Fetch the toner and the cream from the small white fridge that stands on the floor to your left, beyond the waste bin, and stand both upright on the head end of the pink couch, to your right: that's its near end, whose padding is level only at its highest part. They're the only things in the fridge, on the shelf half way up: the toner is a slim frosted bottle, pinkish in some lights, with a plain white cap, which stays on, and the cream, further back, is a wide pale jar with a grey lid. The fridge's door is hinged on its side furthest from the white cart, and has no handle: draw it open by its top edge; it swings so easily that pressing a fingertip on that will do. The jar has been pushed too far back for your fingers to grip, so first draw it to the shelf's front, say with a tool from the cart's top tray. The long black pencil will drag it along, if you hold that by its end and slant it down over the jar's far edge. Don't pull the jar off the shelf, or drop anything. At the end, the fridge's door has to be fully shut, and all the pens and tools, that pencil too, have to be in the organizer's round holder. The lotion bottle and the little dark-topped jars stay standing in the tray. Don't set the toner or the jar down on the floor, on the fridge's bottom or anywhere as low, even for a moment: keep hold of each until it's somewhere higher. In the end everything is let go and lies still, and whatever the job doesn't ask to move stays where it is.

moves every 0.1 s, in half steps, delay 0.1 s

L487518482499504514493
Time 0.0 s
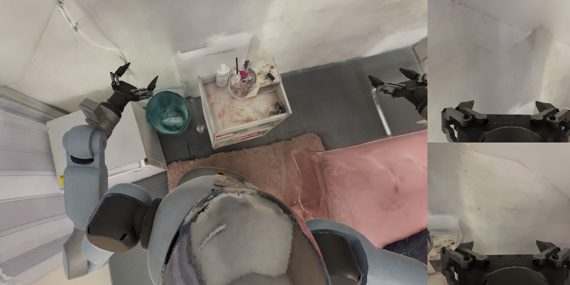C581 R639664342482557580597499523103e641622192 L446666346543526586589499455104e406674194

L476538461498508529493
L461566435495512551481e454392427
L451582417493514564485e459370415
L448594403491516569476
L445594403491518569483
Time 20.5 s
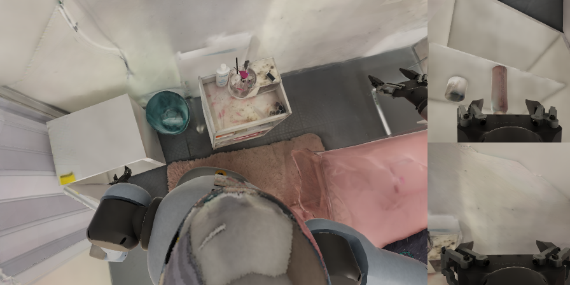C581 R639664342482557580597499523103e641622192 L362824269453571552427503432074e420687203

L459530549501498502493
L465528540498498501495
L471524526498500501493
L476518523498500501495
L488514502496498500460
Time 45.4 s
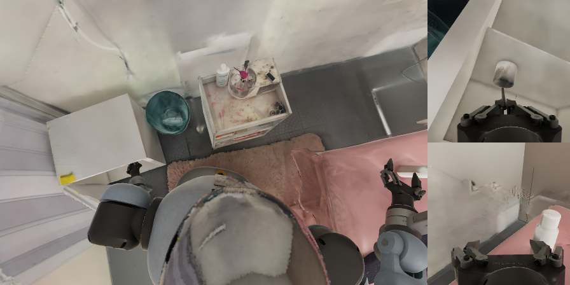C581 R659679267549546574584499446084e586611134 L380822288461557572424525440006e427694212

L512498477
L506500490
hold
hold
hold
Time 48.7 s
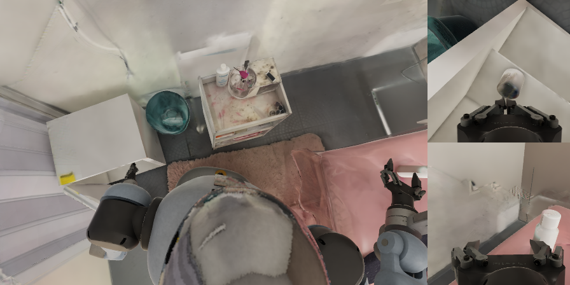C581 R659679267549546574584499446084e586611134 L382825279479574564438540433006e420687201

L498498497
hold
hold
hold
hold
hold
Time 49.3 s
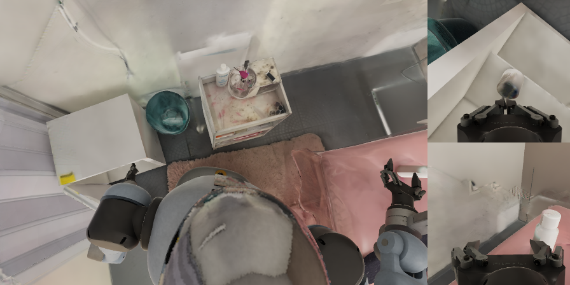C581 R659679267549546574584499446084e586611134 L382825277480575563439540432006e419685199

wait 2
L503486498
L503472494
L515452466
L526438444
L543426425494500501495
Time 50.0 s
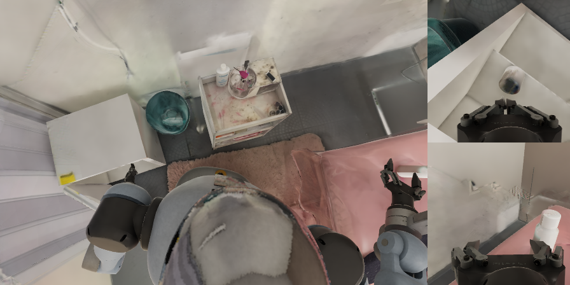C581 R659679267549546574584499446084e586611134 L383818273480575563438540432006e418679191

L551418423487502505495
L560406427484506509495e476394417
L564400427483506510495e471388429
L565394436482514508495
L559388450484522509495
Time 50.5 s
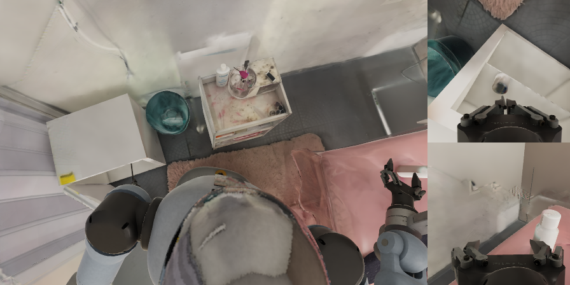C581 R659679267549546574584499446084e586611134 L395797252475582552433525430006e413655171

L544380473487534510495
L540374485489542509495
L527364503492552509495
L525360511492558509495e409342554
L525366525493556508495e418350570
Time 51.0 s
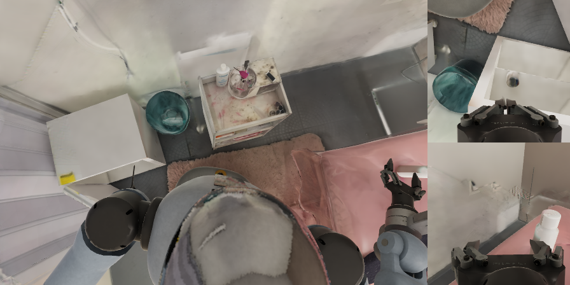C581 R659679267549546574584499446084e586611134 L404767247486585550410510457006e400623169

L530374533495552507495
L543390552496546505495
L552404567495540503495
L563418591498534501495e502464508
L567430602500528500495e507500489
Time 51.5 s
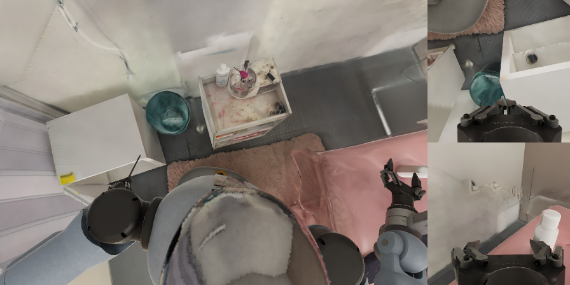C581 R659679267549546574584499446084e586611134 L412739259502588548400504497006e386596185

L568432616503524498495
L571432618503526498495
L571434614502526499495e475562517
L571436614502524499495e472582523
L575434616503518498495
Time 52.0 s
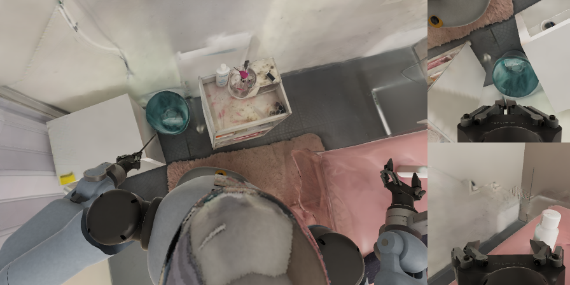C581 R659679267549546574584499446084e586611134 L428724285513588545402504520006e382603190

L578438610502516499495
L587442600499510498495
L586444596496504498495e443530688
L595448587492498498495e458496726
L595456582490494499495
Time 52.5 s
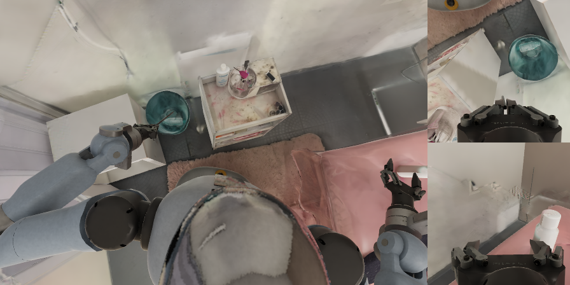C581 R659679267549546574584499446084e586611134 L450711310518590540404508526006e370617223

L599460577489486497495
L601462576487478498495
L607466568483472498495
L613468565480468497495
L617470565480464497495
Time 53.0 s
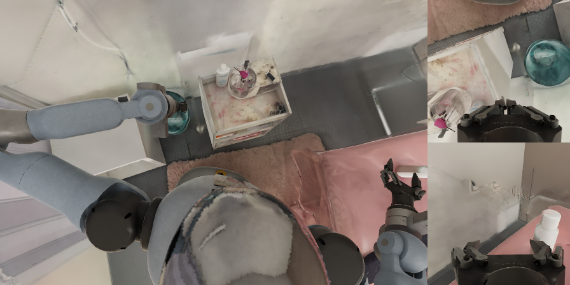C581 R659679267549546574584499446084e586611134 L477702327515594529401514505006e381607280

L620470566480460497495
L621474560479460496495
L621474560479460496495
L620474561476458495495e630478571
L622474562476458495495e631480557
